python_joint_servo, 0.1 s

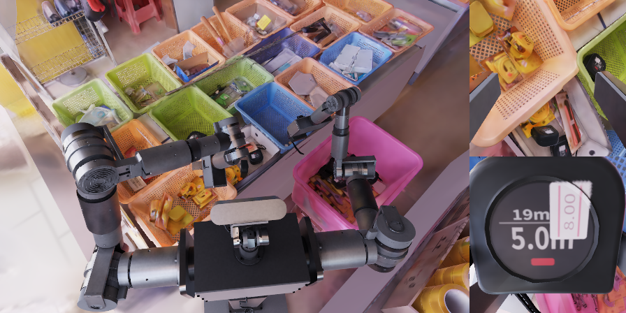R joints 161 -79 -96 -87 34 138 7, 522 -278 197, 28 19 -94, 29 -95 -10, 70. L joints -74 103 30 -91 39 -84 12, 321 125 337, 38 40 -84, 90 4 43, 57. Camera -150 36 1176, 51 -3 -86, -9 -100 -2
right.servo_j([2.817, -1.379, -1.682, -1.521, 0.596, 2.403, 0.120])
right.gripper.move(0.070)
left.servo_j([-1.296, 1.795, 0.526, -1.584, 0.686, -1.463, 0.216])
left.gripper.move(0.057)

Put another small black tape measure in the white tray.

right.servo_j([2.819, -1.562, -1.639, -1.450, 0.499, 2.396, 0.325])
right.gripper.move(0.029)
left.gripper.move(0.056)
